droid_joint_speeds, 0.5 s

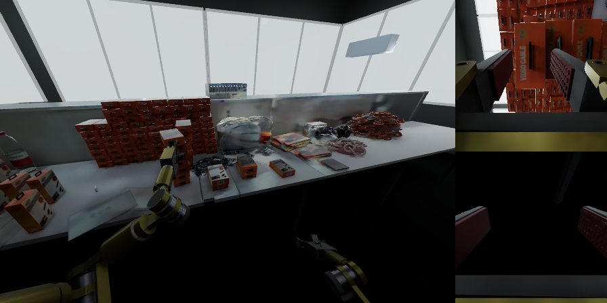R joints -102 90 -104 101 -19 -44 -158, 560 -431 -223, 74 -2 -67, -2 -100 0, 83. L joints -121 -94 149 -105 57 84 32, 680 257 305, 98 19 0, 0 0 -100, 40. Torso joints 54. Base. Head 0 26. Camera 52 1 593, 89 1 -45, 0 -100 -1

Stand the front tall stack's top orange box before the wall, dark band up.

[0.00, 0.00, 0.00, 0.00, 0.00, 0.00, 0.00, 0.00, 0.00, 0.00, 0.00, 0.00, 0.00, 0.00, 0.00, 0.53, 0.000, 0.002, -0.016, -0.017, 0.00, 0.00]
